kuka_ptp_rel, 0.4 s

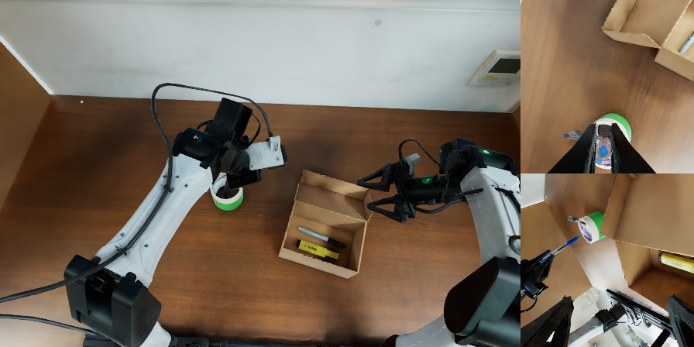R joints -15 105 88 -81 -53 9, 345 -200 211, 12 79 -60, -41 -51 -76, 73. L joints -21 103 96 -57 12 54, 397 60 216, 33 -35 -88, -93 -28 -24, 11. Camera 69 33 848, 45 2 -89, 5 -100 0

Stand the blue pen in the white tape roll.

R: PTP_REL {A1 -6.28, A2 1.85, A3 -2.00, A4 -0.92, A5 -2.69, A6 -4.11}
R: GRIP(73.6)
L: PTP_REL {A1 4.57, A2 8.41, A3 11.86, A4 -8.31, A5 3.36, A6 -9.86}
L: GRIP(7.4)
